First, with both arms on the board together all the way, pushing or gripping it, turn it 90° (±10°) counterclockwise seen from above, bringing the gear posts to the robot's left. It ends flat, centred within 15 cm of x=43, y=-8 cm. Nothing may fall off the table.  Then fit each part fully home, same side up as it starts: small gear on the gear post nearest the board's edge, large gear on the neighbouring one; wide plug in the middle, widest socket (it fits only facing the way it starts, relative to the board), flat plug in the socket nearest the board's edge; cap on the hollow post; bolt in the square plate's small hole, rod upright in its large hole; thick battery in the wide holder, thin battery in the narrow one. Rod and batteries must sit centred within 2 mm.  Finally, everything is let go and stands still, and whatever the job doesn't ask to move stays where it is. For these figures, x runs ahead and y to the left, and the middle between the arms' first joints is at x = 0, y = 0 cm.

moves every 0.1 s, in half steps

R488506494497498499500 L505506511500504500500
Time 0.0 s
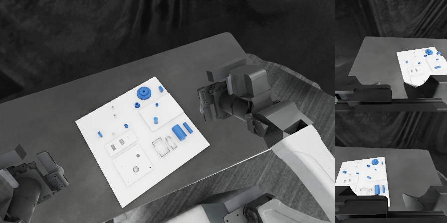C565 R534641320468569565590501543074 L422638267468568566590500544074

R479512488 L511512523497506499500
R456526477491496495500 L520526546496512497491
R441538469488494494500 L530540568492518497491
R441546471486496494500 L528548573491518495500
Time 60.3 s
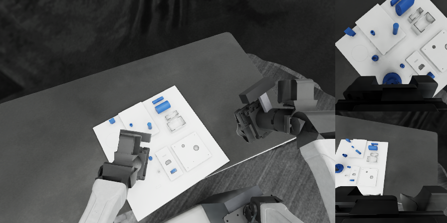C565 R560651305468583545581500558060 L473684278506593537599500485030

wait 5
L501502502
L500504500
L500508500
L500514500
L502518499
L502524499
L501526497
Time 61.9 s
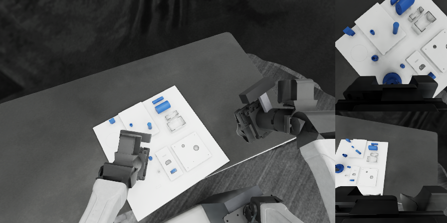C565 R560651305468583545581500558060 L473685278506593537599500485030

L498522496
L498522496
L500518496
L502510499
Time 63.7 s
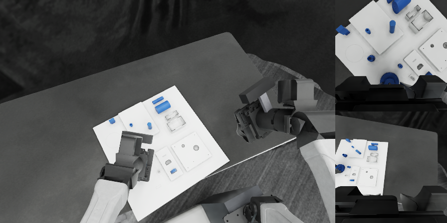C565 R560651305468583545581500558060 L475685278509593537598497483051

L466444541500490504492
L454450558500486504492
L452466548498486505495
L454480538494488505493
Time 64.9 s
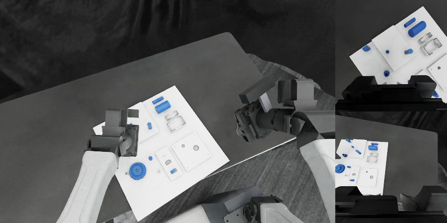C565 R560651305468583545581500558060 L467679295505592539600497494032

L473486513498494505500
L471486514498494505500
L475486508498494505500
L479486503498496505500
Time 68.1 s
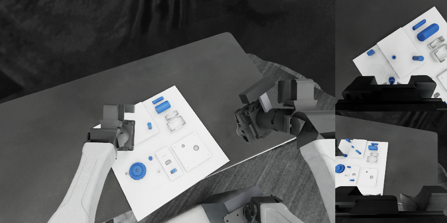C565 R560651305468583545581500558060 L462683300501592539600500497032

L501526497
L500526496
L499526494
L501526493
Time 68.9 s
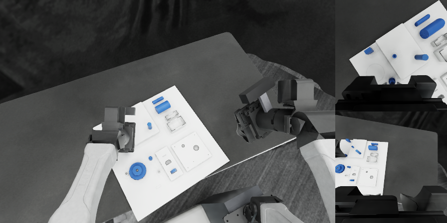C565 R560651305468583545581500558060 L462686299501593537600500497025

L500498504502500499468
L501498502500500500482
L501498502500500500488
L500498500500500500488
L500498500500500500488
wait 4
L500496500
L500492500
L500482500
L500472500
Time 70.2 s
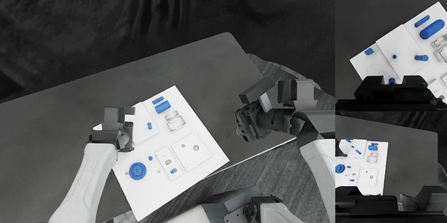C565 R560651305468583545581500558060 L462686300501593538600500497012

L501454488
L502438477504500500490
L504436449511502499490
L508430425520502499490
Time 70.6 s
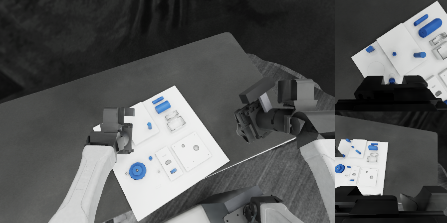C565 R560651305468583545581500558060 L462684295501593537600500497012

L508434425521502499490
L512448437528504498490
L512464452530504499490
L513476449528504498490
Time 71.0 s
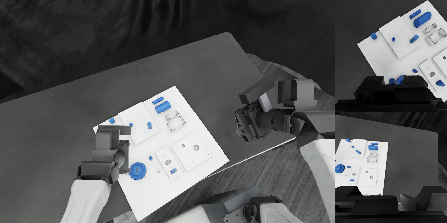C565 R560651305468583545581500558060 L462680281501590543600500497012

L510476466524504499490
L514474482526504499490
L514478489524504499490
L515482484521504499490
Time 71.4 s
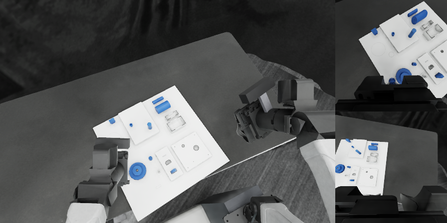C565 R560651305468583545581500558060 L462680275502587549600500497012

L515482486517504498490
L514482493517504498490
L514484498515504499490
L513490498515504499490
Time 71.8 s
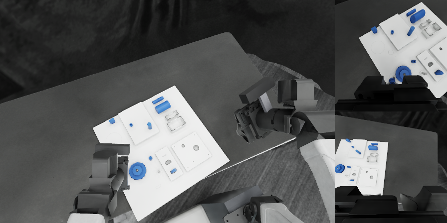C565 R560651305468583545581500558060 L462681273502586552600500497012

L513492498513504498490
L512492501513504498490
L513488505513504498490
L512484506511504499490
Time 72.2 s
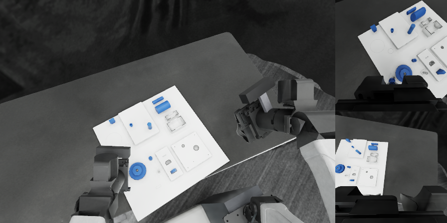C565 R560651305468583545581500558060 L462683272502585552600500496012

L512482506511504499490
L512482506511504499490
L512482506511504499490
L512480506511504499490
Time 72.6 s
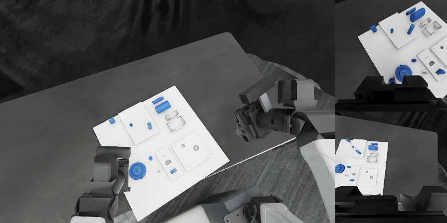C565 R560651305468583545581500558060 L462682272502584553600500496012

L511482504508504498490
L508488503506502499490
L504496498
L503504496
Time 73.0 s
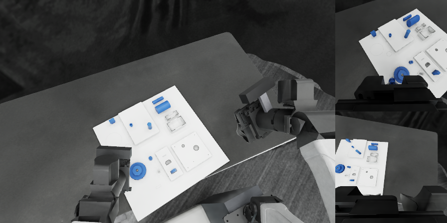C565 R560651305468583545581500558060 L463680273503582557600500495012

L500504496
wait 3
L501504497
L501506497
L499510498
L500512500
L501510502
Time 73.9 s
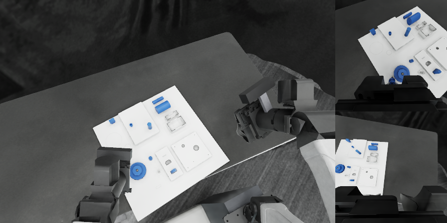C565 R560651305468583545581500558060 L463681272503583556600500495012

L500510504
L500508504
L500506504
L501506506
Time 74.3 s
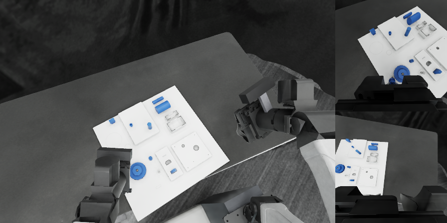C565 R560651305468583545581500558060 L463681272503582557600500495012

L501506506
L502508508
L502508508
L500508509
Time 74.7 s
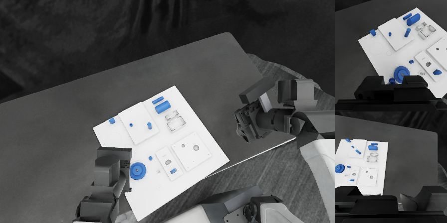C565 R560651305468583545581500558060 L463681273503582557600500495012

L502510508
L500508509
L501506511496500500490
L501504511494500501490
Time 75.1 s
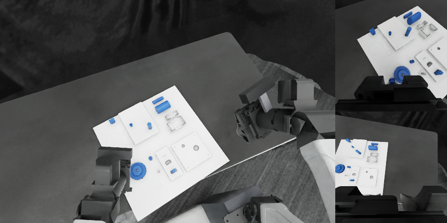C565 R560651305468583545581500558060 L463682273503582556600500495012

L501504511491500500490
L501506511485500501490
L501506506479500501490
L499504503472500502490
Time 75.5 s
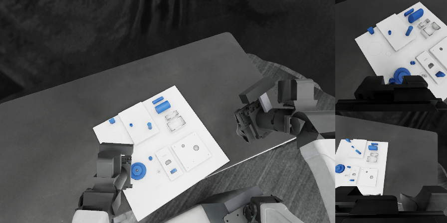C565 R560651305468583545581500558060 L464684275503586552600500495012

L499500503470500501490
L498500501472500502490
L498498501477500502490
L498498501485500501490
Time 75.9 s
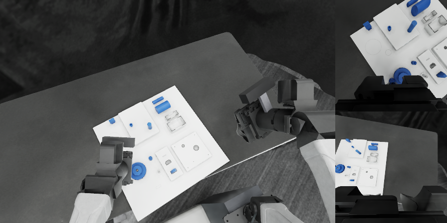C565 R560651305468583545581500558060 L464684275503591541600499495012

L498498501489500501490
L498498501494500501490
L498498501494500501490
L498498501494500501490
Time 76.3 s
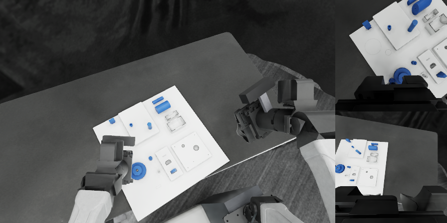C565 R560651305468583545581500558060 L464684275503592539600499495012

hold
hold
hold
hold
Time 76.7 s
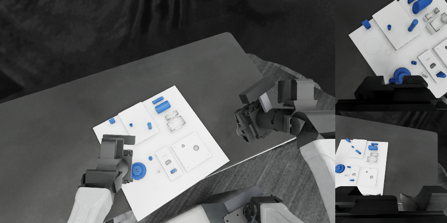C565 R560651305468583545581500558060 L464684275503593538600499495012

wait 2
L499502498
L499504498
L499508498
L499514498
L499518498
L498522496
L499520498
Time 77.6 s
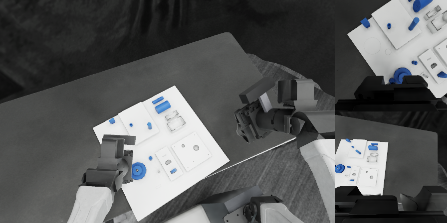C565 R560651305468583545581500558060 L464685275503593537600499494012

L499520498
L501520497
L500518496
L498518496
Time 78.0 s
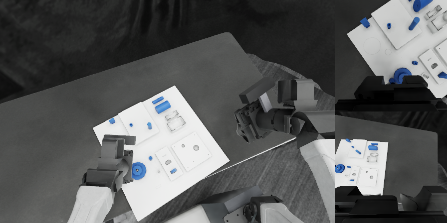C565 R560651305468583545581500558060 L464685275503593537600499494012

L498516496
L498516496
L501512497
L500506500
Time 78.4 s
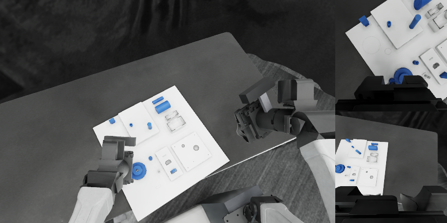C565 R560651305468583545581500558060 L464687275503593537600499494012

hold
hold
L500504500500498500514
hold
L500502500500498500515
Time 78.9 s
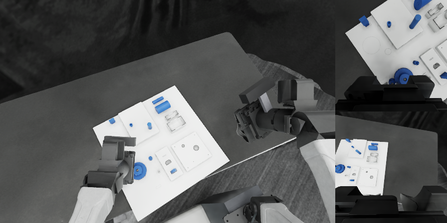C565 R560651305468583545581500558060 L464687275503593538600500494028

hold
L499498498
L501496497
L501496497
L501494497
L502486499
L500476500
L497462508500496500500
L494446516500494500500
L486440545504482500500
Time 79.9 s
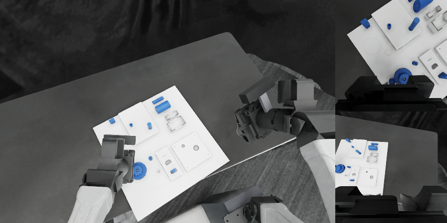C565 R560651305468583545581500558060 L464684277503592538600499495027

L479444566506472499500
L479464548502476499500
L469480546500470500500
L464486550498466501500
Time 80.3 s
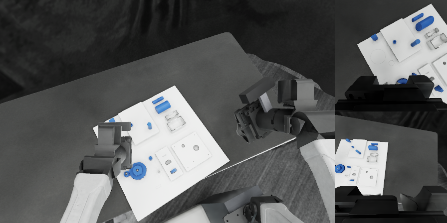C565 R560651305468583545581500558060 L462680286500591542600498504027

L463482562501464502500
L460478575505460502500
L459476575505458502500
L460478568504460503500
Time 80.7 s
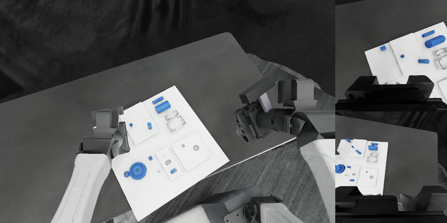C565 R560651305468583545581500558060 L458679299492589545598498520027

L460480568504460503506
L460484564501458502506
L461484561501460502500
L462486554501462502500
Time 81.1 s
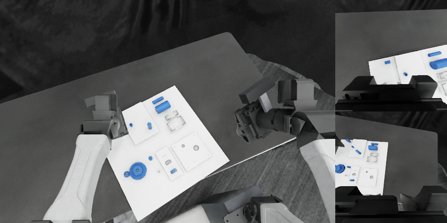C565 R560651305468583545581500558060 L454679312485587546593498536034

L465488537499468503500
L468488526499472503500
L471488518496476502500
L476488514496478502500
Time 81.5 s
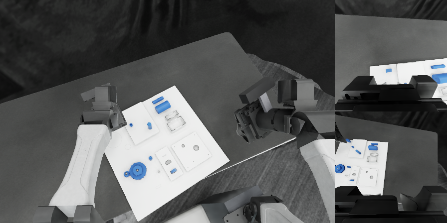C565 R560651305468583545581500558060 L451679319479587546589498545034

L477488511496480502500
L478490506496482502500
L478492504496484502500
L478492506496484502500
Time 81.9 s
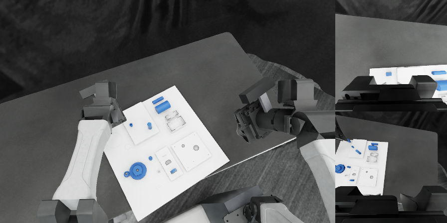C565 R560651305468583545581500558060 L450679322477586545587498550034

L477492507496486502500
L479490503496488502500
L482490495496490502500
L482490491496490502500
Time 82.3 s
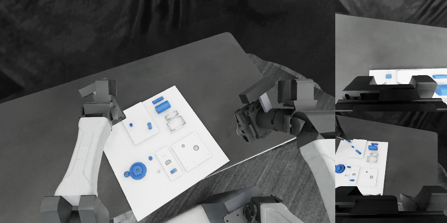C565 R560651305468583545581500558060 L449679323475586544586498552034

L485488492496492502500
L485488492496492502500
L485488492496494502500
L487490495498494501500
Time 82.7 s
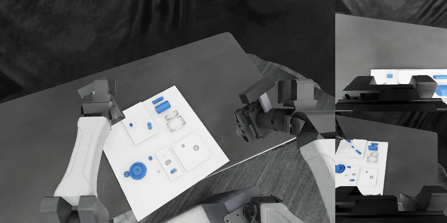C565 R560651305468583545581500558060 L448678323474586543585499553034

L491496495
L496500497
hold
hold
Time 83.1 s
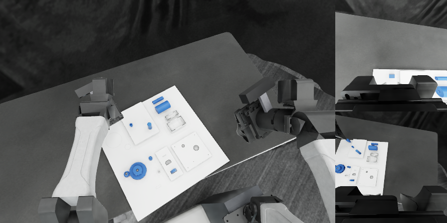C565 R560651305468583545581500558060 L447678322473587542583499555034

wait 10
L500504504
L497508508
L494518514
L491524518
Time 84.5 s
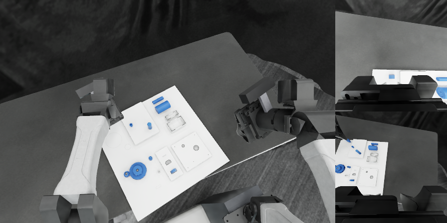C565 R560651305468583545581500558060 L447680323473587541583500555034

L489524519
L488520517
L488512517
L488508517506502499500
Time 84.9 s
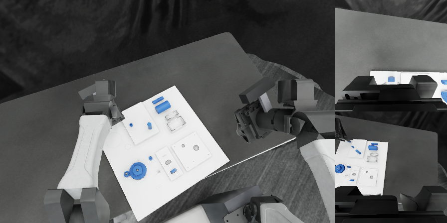C565 R560651305468583545581500558060 L447684323473588540583500555034

L487510515506502499500
L488514512
L491516509
L493516503
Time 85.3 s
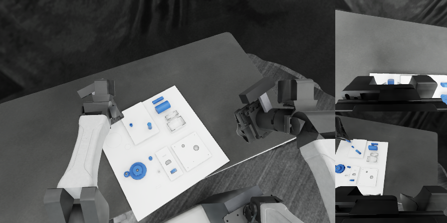C565 R560651305468583545581500558060 L446684325473586542583499556034

L494518501
L495518498
L494518496
L493518495
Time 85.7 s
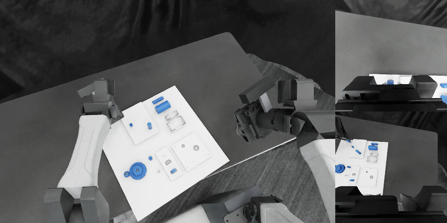C565 R560651305468583545581500558060 L446684326473586543583499556034

L496516495
L495516494
L497512495
L501506497499502498473
